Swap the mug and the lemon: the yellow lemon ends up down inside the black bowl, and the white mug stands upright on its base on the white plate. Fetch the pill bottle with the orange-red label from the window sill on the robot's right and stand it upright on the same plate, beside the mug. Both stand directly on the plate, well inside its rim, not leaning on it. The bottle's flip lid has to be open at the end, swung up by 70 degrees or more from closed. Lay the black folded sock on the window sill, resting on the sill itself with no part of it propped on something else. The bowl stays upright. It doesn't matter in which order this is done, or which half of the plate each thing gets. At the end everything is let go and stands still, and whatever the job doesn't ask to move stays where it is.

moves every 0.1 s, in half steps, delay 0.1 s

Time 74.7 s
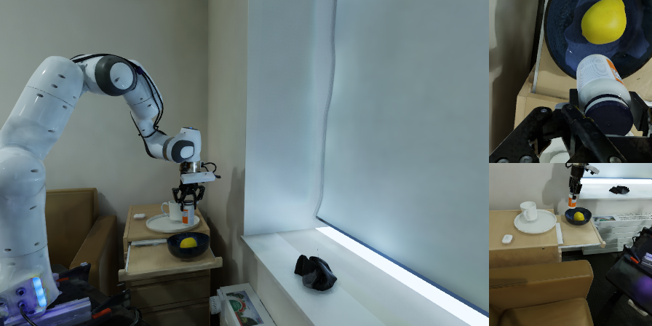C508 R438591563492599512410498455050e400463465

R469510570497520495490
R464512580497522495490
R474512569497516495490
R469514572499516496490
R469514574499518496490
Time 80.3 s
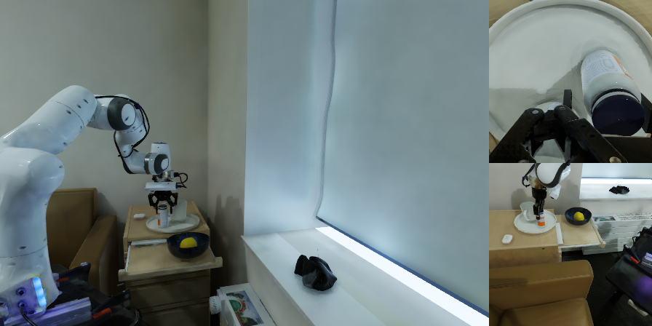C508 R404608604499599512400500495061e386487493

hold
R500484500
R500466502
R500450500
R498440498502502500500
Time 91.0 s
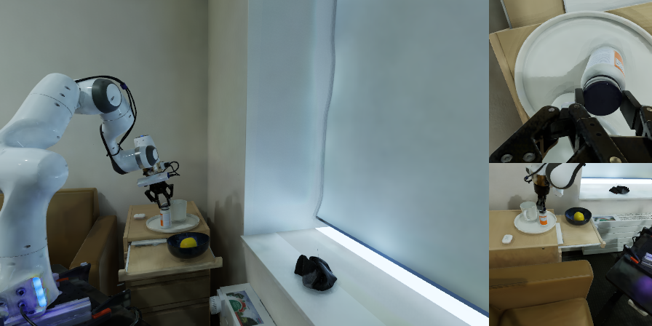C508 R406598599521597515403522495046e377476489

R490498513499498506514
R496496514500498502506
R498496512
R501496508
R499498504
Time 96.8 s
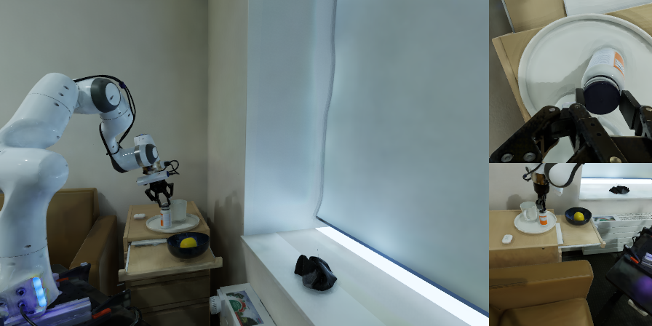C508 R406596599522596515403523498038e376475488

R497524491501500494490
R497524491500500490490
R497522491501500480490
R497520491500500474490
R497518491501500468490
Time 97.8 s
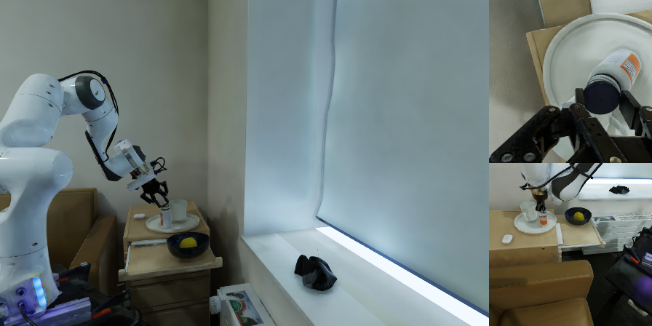C508 R405595599552584517415553498038e361476490

R503514494498502459490
R505514495496504457490
R505514497496504457490
R506514499496504457490
R506514499497504455490
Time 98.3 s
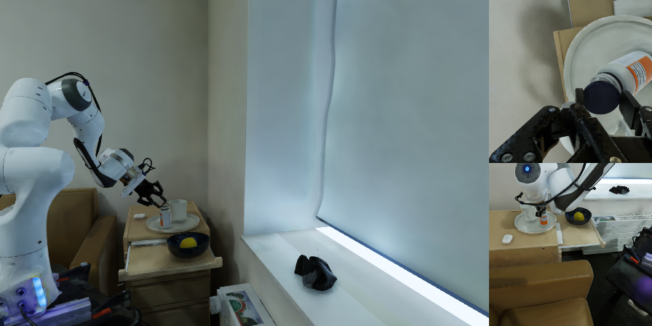C508 R404594598571568518431573499038e349481491

R506514499497504455490
R506514501499504455490
R504514503499502455490
R504514503499502455490
R504514503499502455490
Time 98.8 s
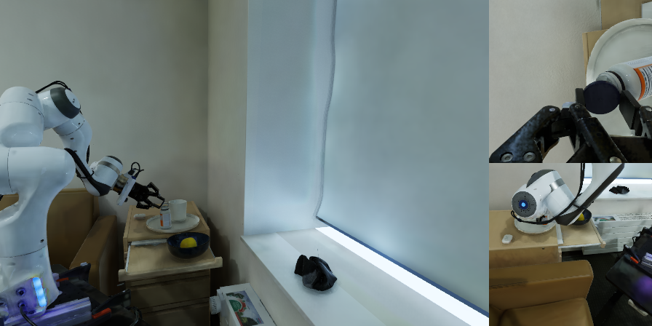C508 R403593598587547518453588499038e339489493

R502514502499502455490
R502514502499504455490
R501516504499504455490
R501516504499502455490
R501516506499502455490
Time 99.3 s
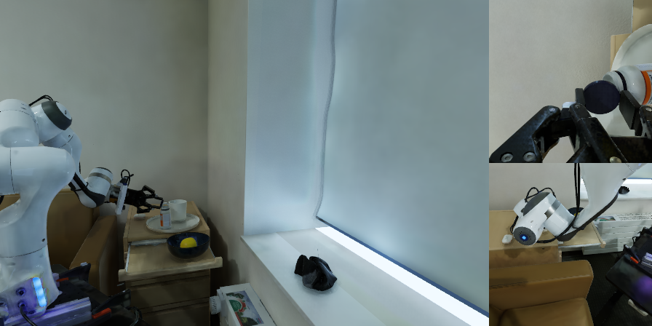C508 R402593598596522518477597500038e330501494

R499516506499502455490
R501516504499502467490
R503516505499502480490
R505516505498502490490
R505516505
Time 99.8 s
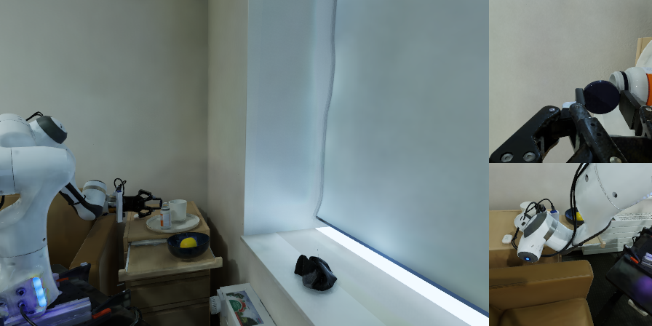C508 R402593598598504518496600501038e326512495

R506516503
R506516501
R506516499
R506516499
R505516497
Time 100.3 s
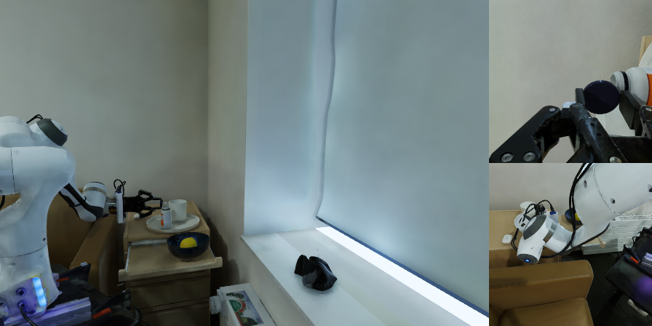C508 R402593599598501518498600501038e326514496

R505516497497502504490
R503516496497502506490
R503516494497502506490
R503516494497502506490
R501516494497502506490
R501516494497502506490
R499512496497502506490
R494508497497502506490
R495504495497502506490
R497500495
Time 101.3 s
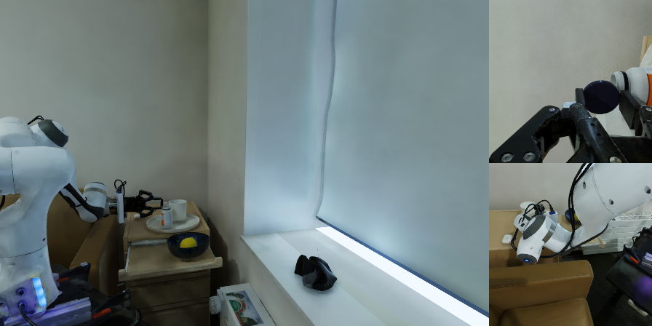C508 R402593599598501518499600501038e327515496

R495500495
R495500495
R495500495497502506515
R495500495497502506515
R497500495497502506515
R497498495497502504508
R498492498
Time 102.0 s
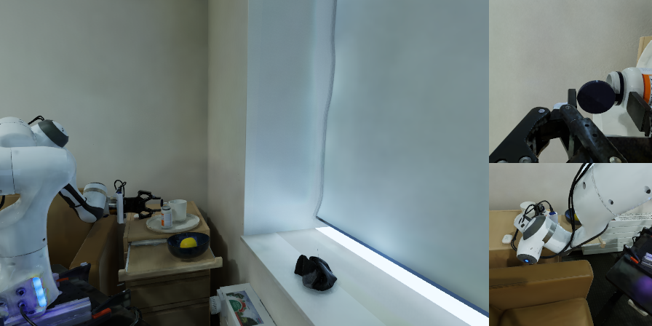C508 R402594599598503517497600500053e327515496

R498492498
R500492498
R501496496
R501498496
R501502494
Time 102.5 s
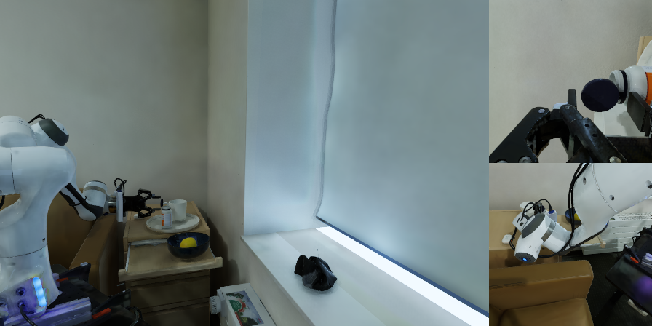C508 R401593599598504517496600500053e327514496

R501502494
R489500492
R477498492
R457488490
R445478488
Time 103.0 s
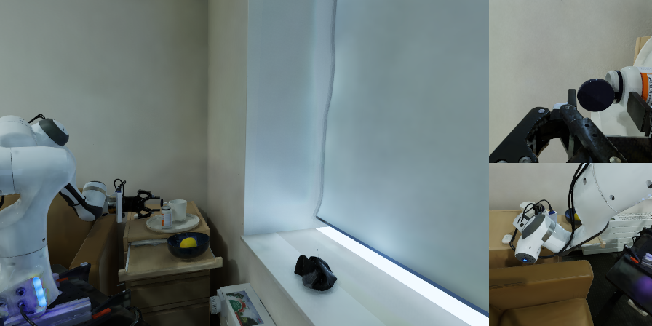C508 R400594599598505517495600499053e326513496

R442472485
R456474485
R458460484
R460444482
R470450483
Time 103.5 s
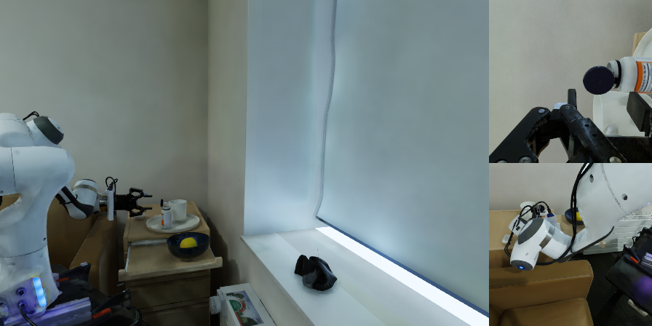C508 R391590598598505518495600499053e323511493

R480462485
R492478487
R500490488
R501496490
R499498496
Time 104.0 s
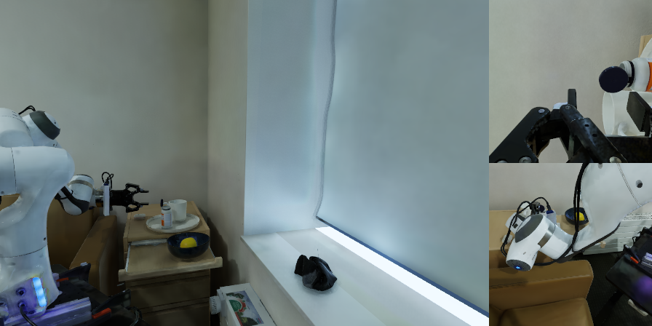C508 R388585596598504517496600499053e322507492

R496496499
R495496503
R497496504
R501498504
R501498504
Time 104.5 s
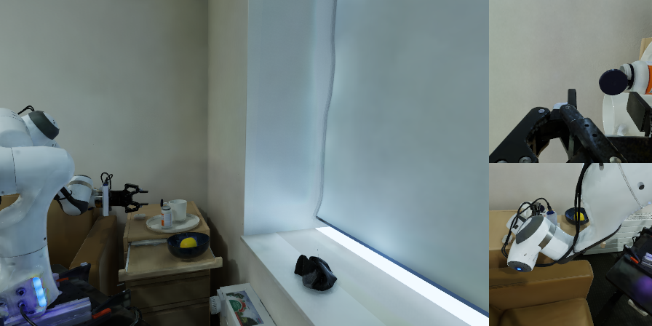C508 R388585596599503517497600499053e321507492

R501498504
R501498504
R501498504
R501498504
R501500504
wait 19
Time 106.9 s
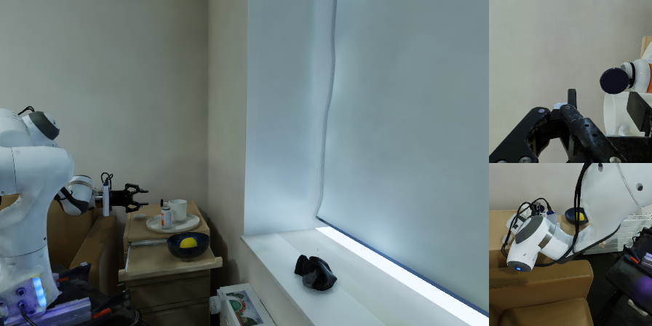C508 R388585596599503517497600499053e322507492

done
